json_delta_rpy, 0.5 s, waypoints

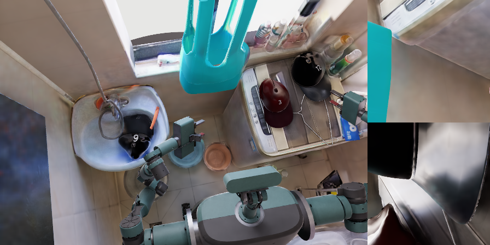R 449 -579 955, 77 30 -56, -50 -26 -82, 60. L 385 80 1052, 36 -77 -53, -74 11 -66, 54. Camera 158 193 2127, 24 -4 -97, -17 -99 0

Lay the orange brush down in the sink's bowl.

{"right": {"grip": 0.70}, "left": {"position": {"x": 103.2, "y": 93.7, "z": -125.1}, "rotation": {"roll": 20.1, "pitch": 26.5, "yaw": 44.3}, "grip": 0.64}}
